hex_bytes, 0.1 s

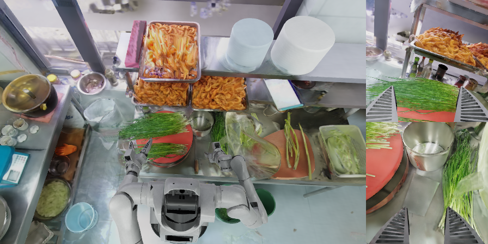R 224 1432 513, -10 87 48, 98 0 20, 72. L -227 1231 509, 6 38 92, 95 -30 6, 119. Camera 1602, 2 89 46, 100 -2 0

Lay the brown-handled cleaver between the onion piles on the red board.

7A078987F7E17B383D791800800800800800800028
